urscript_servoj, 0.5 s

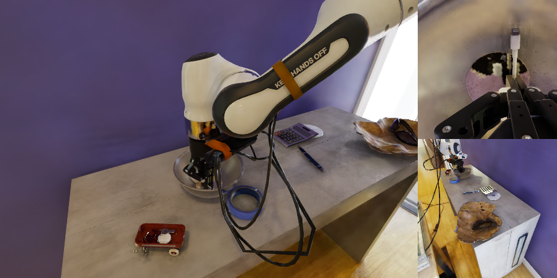R joints 39 66 10 -63 -12 128 40, 532 546 22, 0 1 -100, -19 98 1, 4. Camera 143 754 443, 74 -42 -53, -51 -86 -3
servoj([0.6850, 1.1436, 0.1711, -1.0981, -0.2048, 2.2390, 0.6968])
rq_move(244)

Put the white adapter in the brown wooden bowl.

servoj([0.6830, 1.1188, 0.1717, -1.1201, -0.2031, 2.2331, 0.7033])
rq_move(255)
